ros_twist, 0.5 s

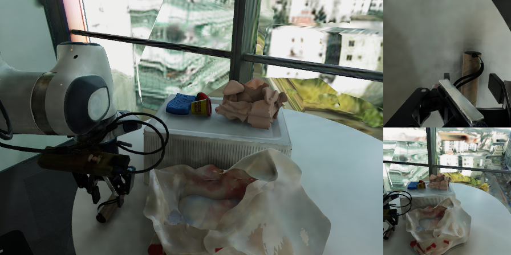R 361 230 42, -1 -2 -100, -59 80 -1, 52. Camera 198 -225 466, 60 65 -47, 73 -68 0

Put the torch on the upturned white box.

twist: {linear: {x: 0.000, y: 0.000, z: -0.016}, angular: {x: 0.01, y: 0.00, z: 0.01}}
gripper: {position: 0.012}
